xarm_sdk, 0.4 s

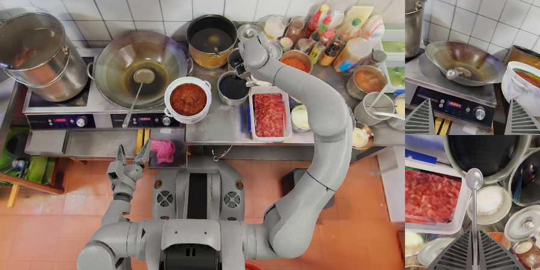R 648 -295 439, 30 -37 -88, 93 30 19, 7. L 357 257 363, 94 -1 -35, 11 -95 30, 119. Camera 17 -27 1405, 35 1 -94, 2 -100 0
right.set_servo_cartesian([647.8, -295.4, 439.1, 167.7, 25.7, 102.4])
right.set_gripper_position(53)
left.set_servo_cartesian([356.7, 256.8, 363.3, 139.6, -62.3, 43.3])
left.set_gripper_position(844)

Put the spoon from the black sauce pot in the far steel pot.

right.set_servo_cartesian([645.8, -414.2, 457.3, 168.9, 30.0, 107.4])
right.set_gripper_position(0)
